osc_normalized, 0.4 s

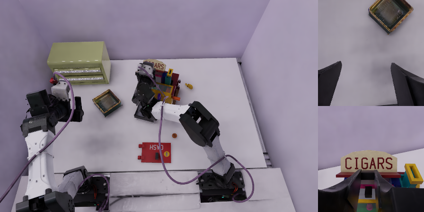R 466 -3 249, 94 -30 14, -30 -95 1, 22. L 268 343 217, 74 -9 -67, -13 -99 0, 86. Camera -156 -6 958, 51 -3 -86, -4 -100 1

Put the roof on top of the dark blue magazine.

[-0.052, 0.015, -0.088, 0.000, 0.000, 0.000, 0.57, 0.000, 0.000, 0.000, 0.000, 0.000, 0.000, -1.00]
